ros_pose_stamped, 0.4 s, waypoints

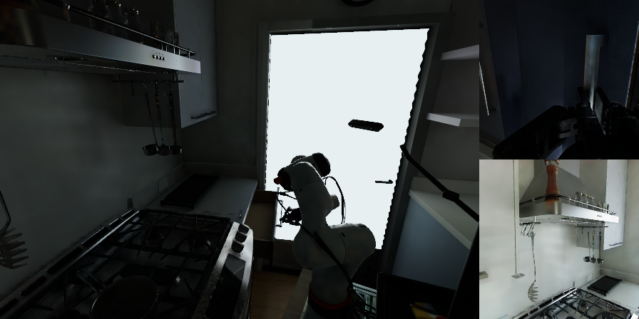R 353 -539 -79, 82 27 -50, 47 16 87, 13. Camera -59 660 694, 49 -82 -30, -86 -51 0
pose: {position: {x: 0.3529, y: -0.5392, z: -0.0787}, orientation: {x: 0.507, y: 0.702, z: 0.406, w: 0.292}}
gripper: {position: 0.0131}

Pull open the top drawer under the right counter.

pose: {position: {x: 0.3342, y: -0.5450, z: -0.0787}, orientation: {x: 0.506, y: 0.703, z: 0.408, w: 0.290}}
gripper: {position: 0.0002}
